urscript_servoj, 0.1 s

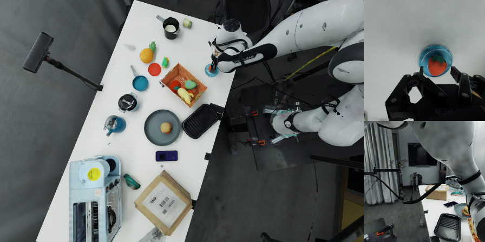R joints -49 34 -2 -114 3 149 -28, 375 -475 50, 0 -1 -100, 41 91 -1, 70. Camera 668 -52 886, -2 -10 -99, -98 18 0
servoj([-0.8604, 0.5888, -0.0368, -1.9958, 0.0482, 2.5999, -0.4935])
rq_move(52)

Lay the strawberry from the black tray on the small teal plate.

servoj([-0.8572, 0.4407, -0.0438, -2.0213, 0.0438, 2.4595, -0.4924])
rq_move(22)
